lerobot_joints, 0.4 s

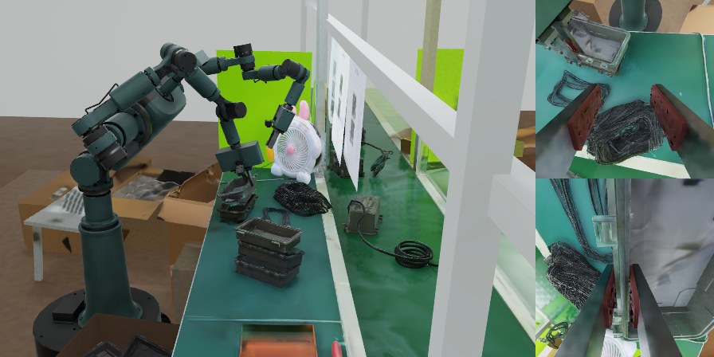R joints 81 119 116 76 -24 29 153, 362 4 120, 30 10 -95, -95 13 -29, 9. L joints 123 -92 -2 43 57 108 117, 424 134 227, -41 -19 -89, -20 97 -11, 38. Camera 618 -1838 814, -10 93 -34, 99 10 0
{"right_j1.pos": 80.9, "right_j2.pos": 118.9, "right_j3.pos": 115.6, "right_j4.pos": 75.6, "right_j5.pos": -24.3, "right_j6.pos": 29.2, "right_j7.pos": 152.6, "right_grip.pos": 10, "left_j1.pos": 122.7, "left_j2.pos": -92.5, "left_j3.pos": -2.5, "left_j4.pos": 42.8, "left_j5.pos": 57.0, "left_j6.pos": 107.5, "left_j7.pos": 117.2, "left_grip.pos": 45}

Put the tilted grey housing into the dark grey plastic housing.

{"right_j1.pos": 79.9, "right_j2.pos": 119.4, "right_j3.pos": 113.7, "right_j4.pos": 76.1, "right_j5.pos": -21.1, "right_j6.pos": 27.4, "right_j7.pos": 149.4, "right_grip.pos": 0, "left_j1.pos": 122.9, "left_j2.pos": -92.6, "left_j3.pos": -2.3, "left_j4.pos": 43.2, "left_j5.pos": 57.1, "left_j6.pos": 107.3, "left_j7.pos": 117.2, "left_grip.pos": 43}
